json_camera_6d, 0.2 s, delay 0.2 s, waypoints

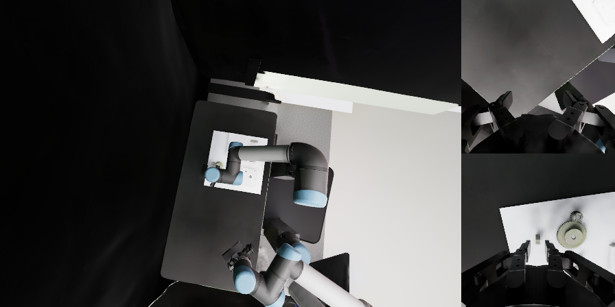R -94 147 1220, 0 15 99, 29 -95 14, 26. L 49 491 939, 0 17 99, 78 -62 10, 85. Camera 1293, 0 -15 -99
{"right": {"position": [-0.094, 0.147, 1.220], "rotation": [-0.958, -0.284, 0.042, 0.287, -0.947, 0.144], "gripper": 0.026}, "left": {"position": [0.049, 0.491, 0.939], "rotation": [-0.624, -0.770, 0.135, 0.781, -0.616, 0.102], "gripper": 0.085}}

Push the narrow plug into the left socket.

{"right": {"position": [-0.094, 0.150, 1.239], "rotation": [-0.960, -0.279, 0.037, 0.282, -0.949, 0.143], "gripper": 0.026}, "left": {"position": [0.049, 0.491, 0.939], "rotation": [-0.624, -0.770, 0.135, 0.781, -0.616, 0.102], "gripper": 0.085}}
